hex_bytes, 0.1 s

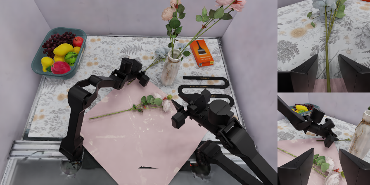R 164 599 279, -59 35 73, 78 0 63, 36. L 34 816 569, 62 49 61, 70 0 -71, 30. Camera 845, 1 89 46, 100 -1 0

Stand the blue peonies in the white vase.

8008008008008008009307CB80783C800800800A31
